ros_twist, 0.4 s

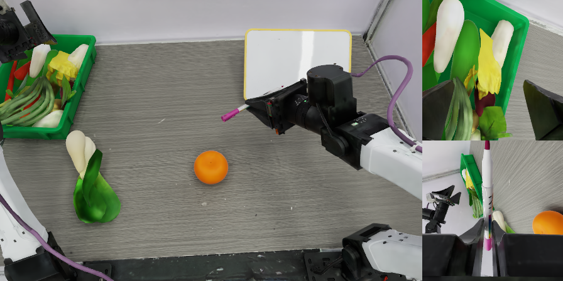R 313 -113 191, 75 45 -47, -41 -24 -88, 9. L 567 431 162, 78 -6 -62, 18 -93 32, 88. Camera -120 -3 723, 54 -2 -84, -5 -100 -1

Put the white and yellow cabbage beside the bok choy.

right_twist: {linear: {x: 0.001, y: 0.000, z: 0.001}, angular: {x: 0.02, y: -0.01, z: 0.01}}
right_gripper: {position: 0.000}
left_twist: {linear: {x: 0.001, y: 0.000, z: 0.001}, angular: {x: 0.00, y: 0.01, z: -0.01}}
left_gripper: {position: 0.089}
